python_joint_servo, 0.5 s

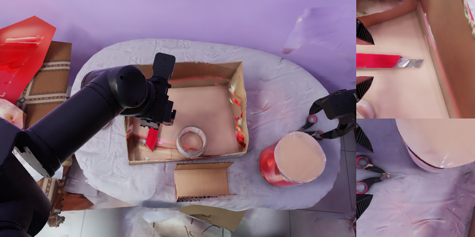R joints -30 -50 48 -84 23 5 73, 418 -302 71, -4 17 -98, 97 26 0, 63. L joints -51 37 -71 -80 106 54 47, 446 167 50, 17 -5 -98, -25 -97 0, 50. Camera 156 193 850, 34 -10 -94, -4 -99 10
right.servo_j([-0.530, -0.872, 0.836, -1.464, 0.406, 0.085, 1.274])
right.gripper.move(0.063)
left.servo_j([-0.892, 0.647, -1.240, -1.388, 1.846, 0.947, 0.829])
left.gripper.move(0.050)

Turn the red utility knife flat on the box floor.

right.servo_j([-0.536, -0.836, 0.853, -1.385, 0.423, 0.045, 1.240])
right.gripper.move(0.062)
